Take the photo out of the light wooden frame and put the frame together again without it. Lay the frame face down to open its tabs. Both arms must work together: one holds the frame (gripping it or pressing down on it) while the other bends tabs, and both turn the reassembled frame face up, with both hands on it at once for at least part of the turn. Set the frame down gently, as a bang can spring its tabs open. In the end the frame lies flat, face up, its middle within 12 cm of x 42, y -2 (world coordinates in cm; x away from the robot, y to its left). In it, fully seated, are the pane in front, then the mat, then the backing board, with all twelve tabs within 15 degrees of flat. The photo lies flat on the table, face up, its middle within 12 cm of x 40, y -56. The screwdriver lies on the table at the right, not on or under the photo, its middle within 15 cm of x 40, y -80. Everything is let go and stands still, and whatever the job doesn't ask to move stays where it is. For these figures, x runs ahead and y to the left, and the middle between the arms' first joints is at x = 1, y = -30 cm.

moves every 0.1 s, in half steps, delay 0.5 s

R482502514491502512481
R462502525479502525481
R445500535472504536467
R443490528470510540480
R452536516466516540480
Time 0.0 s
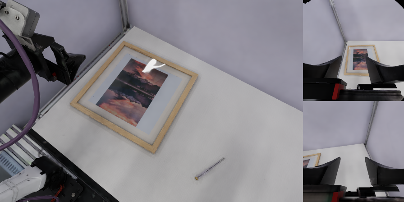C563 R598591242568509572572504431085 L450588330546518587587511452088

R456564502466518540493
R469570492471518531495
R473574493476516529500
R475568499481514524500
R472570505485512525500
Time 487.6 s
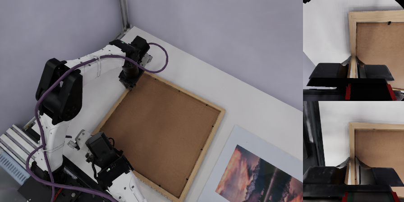C563 R459683290455582536554493584021 L475685359502598519585509448016

R487492509512494516510 L491548471482500505490
R503478503515494514508 L492550469482500505490
R518464503516494511500 L494550467482500505490
R524450502511494507500 L492548469482498505490
R527436499509494506500 L492548469482498505490
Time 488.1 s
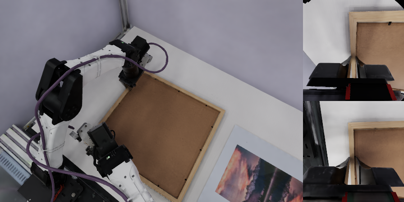C563 R457683291454584529556502583023 L474685360501598520584510447016

R524436502509494506500 L492548469482498505490
R521444499507494506500 L492548469482498505490
R516458494505494505500 L492548469482498505490
R511470491501492502500 L492548469482498505490
R511474489501492502500 L492548469482498505490
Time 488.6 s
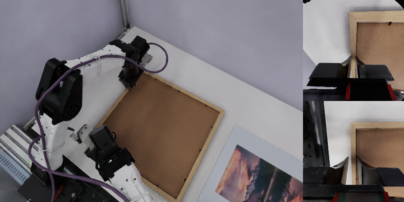C563 R457681290451581532555501584031 L474685360501598520584510447016

R511474491501492502500 L492548469482498505490
R508472492503494505500 L492548469482498505490
R507478496503496505500 L492548469482498505490
R503488497 L492548469482498505490
L492548469482498505490
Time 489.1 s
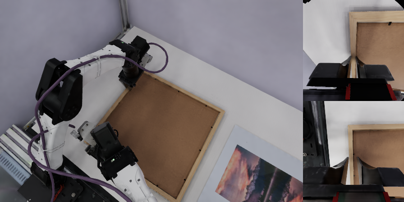C563 R458678291450580533555500583031 L474685360501598520584510447016

R496510499 L492548469482498505490
R498510499 L492548469482498505490
R498510501 L492548469482498505490
R498508501 L492548469482498505490
R497508503 L492548469482498505490
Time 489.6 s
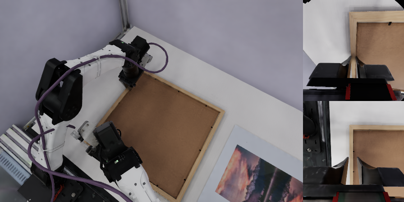C563 R460673290447578533553500585031 L474685360501598520584510447016

R497506503 L492548469482498505490
R497506503 L492548469482498505490
R498506501 L492548469482498505490
R498506501 L492548469482498505490
R499508502 L492548469482498505490
R499508502 L492548469482498505490
R500508500 L492548469482498505490
R500508500 L492548469482498505490
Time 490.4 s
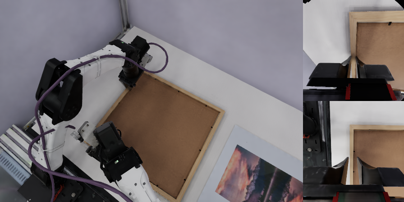C563 R460673290447578533553500585031 L474685360501598520584510447016

R500508500 L492548469482498505490
R502508501 L492548469482498505490
R500506500 L492548469482498505490
L492548469482498505490
L492548469482498505490
L492548469482498505490
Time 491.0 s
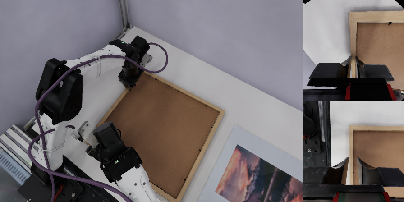C563 R460673290447578533553500585031 L474685360501598520584510447016

L492548469482498505490
R522482487497502487507 L492540475484498504507
R545468473496502476507 L495532482489500503500
R554462469495504474505 L496528484491500504500
R569456461495504465500 L501518490493500502514
R579450455498502460500 L502508499498500499508
R586448451500502456500 L501504498498500499514
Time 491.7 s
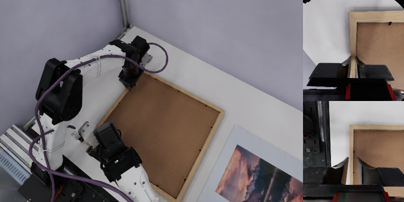C563 R460674290448579532553500585033 L474685360501598520584510447016

R591454446501500452500 L508502494497500497506
R594468439499500450500 L509486490495502496506
R600484432496500447500 L512472487495502495500
R600508430493500450500 L509458482493500494500
R595520435494500455500 L512444480496500493500
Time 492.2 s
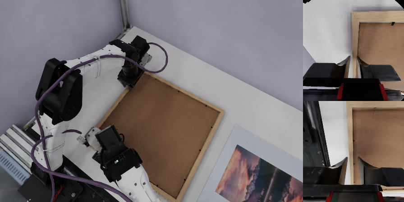C563 R471677284466590527555496583038 L473685360499598522584512447026

R581518447495500464500 L516438486498500491500
R555496467501498475500 L526426509498500477500
R531476486504496485500 L536414528496500462500
R517466492506496491500 L542424545493498450500
R513464491506496493500 L534448549488498447500
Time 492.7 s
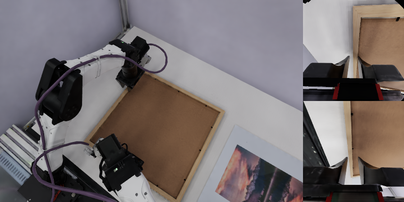C563 R485680274490597523554485583038 L471684358495598518584514447031

R511464491505496495500 L528480543483500448500
R511466491505496495500 L528504533478502451500
R511470491503496497500 L534502520482506458500
R511482491 L538496519489506464500
R508498492 L539488517494506467500
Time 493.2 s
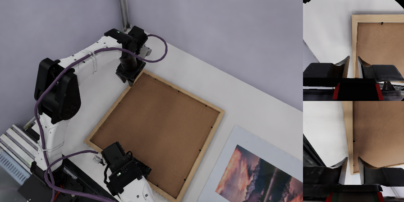C563 R490684271499598522553482583038 L475674363510598517586500448031

R506508491495500495500 L535486518498506470500
R504510495 L530490521498504470500
R501508498 L526492526499504473500
R498508499 L527490530501502473500
R498508501 L528490533503502474500
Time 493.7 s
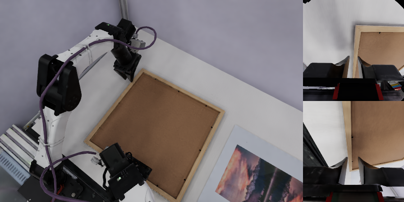C563 R491678271499597525551479583038 L476679367526596506585480451031

R498508501 L528484528505502474500
R498508501 L526480526506504477500
R498508501 L525476523506504479500
R498508501 L523476521505504481500
R498506501 L522476518507502483500
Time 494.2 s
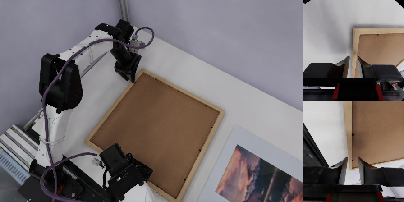C563 R492678270500597524551479584038 L476682368532595502584473452031

R497504503 L522476518507502483500
R497500503 L518476517506502485500
R497498503 L515478514505502489500
R497496503 L510484509504502493500
R497496503 L504494501
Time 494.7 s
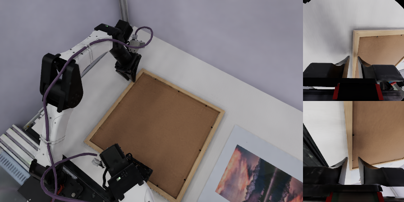C563 R492679270501597523551480584038 L478683369536593502582469452031

R497496503 L499502496
R497496503 L497502495
R497496503 L497504495
R497496503 L497504495
R497496503 L497504495
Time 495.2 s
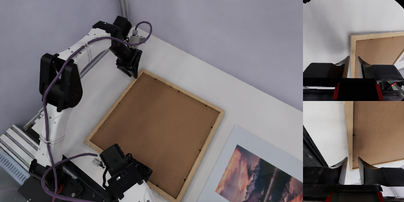C563 R492679270501597523551480584038 L480680372542591504580466450031

R497496503 L497504495
R497496503 L497504495
R497498503 L499502498
R497498503
hold
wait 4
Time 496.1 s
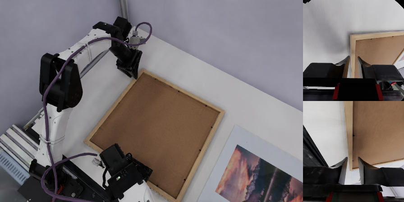C563 R492679270501597523551479584038 L480680371542591503580465451031

R495508495499502502500 L494498498499500502485
R492516492498504501500 L491498495499502504485
R492516492 L491508495499502504488
R496516491 L490514497496502505500
R500522492494502498500 L492520498496502505500
R502528492492502498500 L493526496495502505500
R502532494493500496500 L494530498495502505500
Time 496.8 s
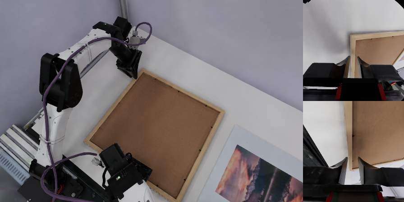C563 R491679270500597524551479583038 L480680371542591503580465450017

R502530494492500498500 L494534498493500504500
R501524496 L494530498495500503500
R501518498 L496522499
R501518498496502499500 L496514501
R501522496 L496514501
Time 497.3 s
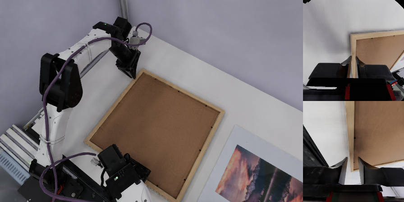C563 R490682270502598522552480583038 L479682371540591503579466449016

R504522495 L496514501
R504518495 L496514501
R501512496498500499482 L496514501
R501510496498500499482 L496514499
R502510494496500501486 L496512499
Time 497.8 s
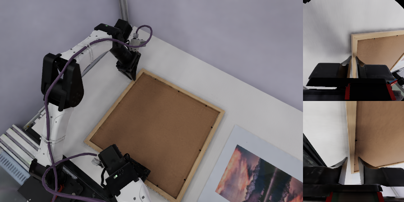C563 R490685270502598521552481583038 L479683371540592501580466450016

R502512492 L496510499
R502512492 L496506499
R502512492
R502512492
R502512492496500501478
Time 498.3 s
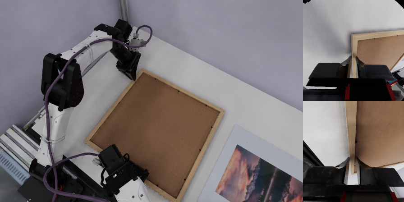C563 R490685270504598522552480583022 L479684371540592501580466450016

R500512492496500501478
R502512494496500499484
R504512495496500499484
R504512495496500499484
R506520487494500500490
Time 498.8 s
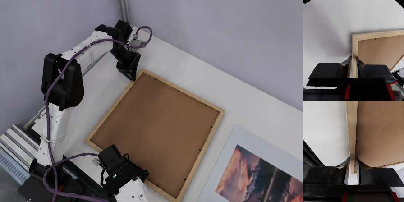C563 R490685270503598521552480583017 L479684371540592501580466450016

R507524481492500500490
R508528477490500499490
R508528477490498499490
R509534474488498499490
R510538470486498498490
R511542466484498500490
R513546460484498500490
R513546460484498500490
R513546460482498499490
R513546460482500497490
R513546460480500497490
R513546460480500497490
R513546460480500497490
R512546462482500497490
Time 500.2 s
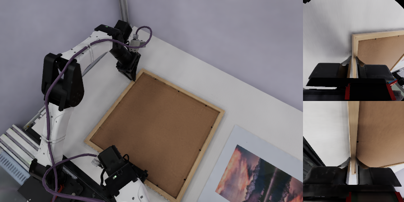C563 R490685270502598522552480583017 L479684371540592501579466450016

R513546460482500497490
R513546460482500497490
R513546460480500497490 L495522486494500507500
R513546460480500497490 L493544471489500511500
R513546460480500497490 L512540456484504506500
R512546462482500497490 L533536439477506500500
R513546460480500497490 L544532429474506497500
R513546460482500497490 L553530421471508494500
R513546460480500497490 L561528415467510491500
R513546460480500497490 L567526406462510488500
R513546460482500497490 L562526411466510489500
R513546460482500497490 L561528413466510489500
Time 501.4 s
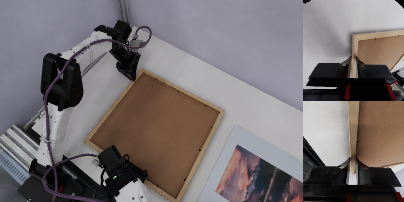C563 R490685270502598522552480583017 L479684371541591502579465450016

R513546460480500497490 L536534435476508504500
R512546462482500497490 L512540458487504517500
R512546462482500497490 L506542462498504531500
R512546462480500497490 L498542468507502543500
R512546462480500497490 L490542475512502553505
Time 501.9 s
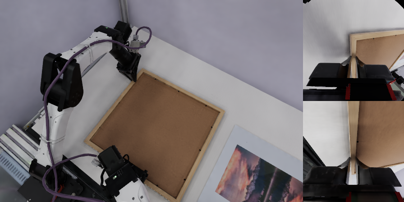C563 R490685270502598522552480583017 L480684369543590500578462451016

R513546460482500497490 L481544480515500558505
R512546462482500497490 L478548483514500554500
R512546462480500497490 L477548487511498551500
R513546460480500497490 L487540503508498539500
R512546462482500497490 L496536515506496531500
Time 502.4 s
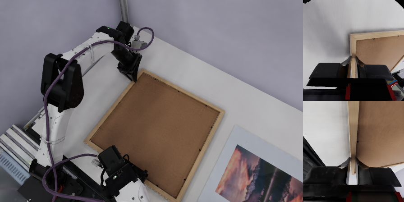C563 R490685270502598522552480583017 L480684370532595507582476448018

R512546462482500497490 L504530530504496522500
R512546462480500497490 L516522542506496514500
R513546460480500497490 L515506527512496503511
R512546462482500497490 L515490512516498494511
R513546460482500497490 L512476503519498491508
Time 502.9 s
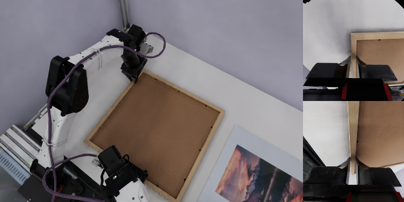C563 R490685270502598522552480583017 L479685369513598513583496445021

R512546462482500497490 L513462491513498489500
R513546460480500497490 L515448483508498492500
R512546462480500497490 L518432480506498493500
R513546460480500497490 L521430485506498491500
R512546462482500497490 L519428491508498492500
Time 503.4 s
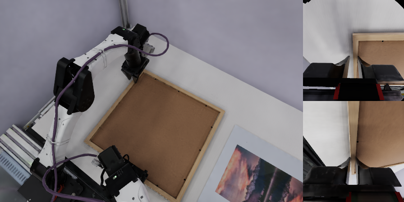C563 R490685270502598522552480583017 L478685370510598515584500445031

R513546460480500497490 L522430496511498491500
R512546462482500497490 L523432498511498491500
R512546462480500497490 L523434498511498491500
R513546460480500497490 L523436498511498491500
R513546460482500497490 L523440498509498490500
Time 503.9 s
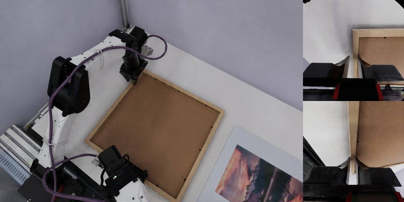C563 R490685270502598522552480583017 L477685367509599513584500446031

R512546462482500497490 L519452499508500492500
R513546460480500497490 L514476502504500495500
R513546460480500497490 L505496504
R512546462482500497490 L501508504
R513546460482500497490 L499512502
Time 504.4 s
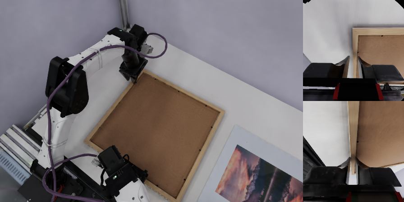C563 R490685270502598522552480583017 L478678367511598517584499446031

R513546460480500497490 L498514501
R513546460480500497490 L499514502
R513546460480500497490 L499514502
R512546462482500497490 L499514502
R512546462482500497490 L498516499
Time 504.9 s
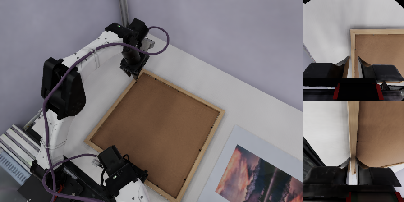C563 R490685270502598522552480583017 L480674367513597519584499446031

R513546460480500497490 L499516498
R512546462480500497490 L499512498
R513546460482500497490 L499506498
R513546460482500497490
R512546462482500497490
R512546462480500497490
R513546460480500497490 L499490504495500488500
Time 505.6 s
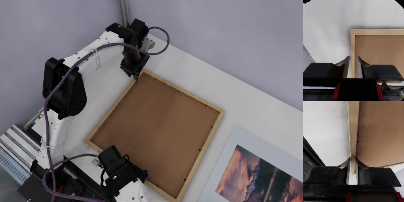C563 R490685270502598522552480583017 L480676367513597518584499446031

R513546460482500497490 L495478509490500476500
R513546460482500497490 L494484513484500467500
R512546462480500497490 L488492522481500462500
R512546462480500497490 L491506518484502467500
R512546462482500497490 L499516510487504474500
R512546462482500497490 L509516505491506479500
R512546462482500497490 L513514506495506480500
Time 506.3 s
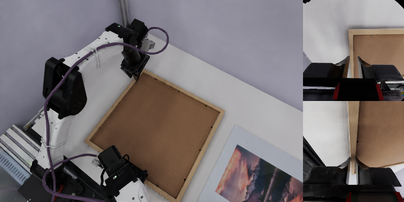C563 R490685270502598522552480583017 L480675367520597514584491447031

R513546460480500497490 L508516508495506482500
R512546462482500497490 L499522510495504482500
R513546460480500497490 L495522509495502488500
R512546462482500497490 L496516507498502491500
R512546462482500497490 L501508504500504494500
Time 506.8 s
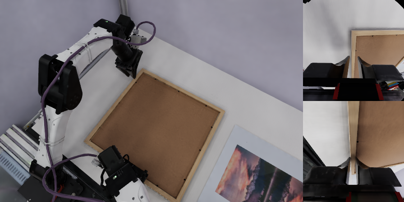C563 R490685270502598522552480583017 L479676369535593506582473450031

R512546462482500497490 L501506502502504494500
R512546462480500497490 L499506502
R513546460480500497490 L499506502
R512546462482500497490 L497502503
R512546462482500497490 L498498506
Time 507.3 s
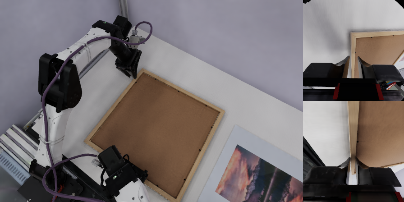C563 R490685270502598522552480583017 L479679370539592504581467451031

R512546462482500497490 L496498505
R513546460480500497490
R512546462482500497490
R512546462482500497490
R512546462482500497490 L501496498
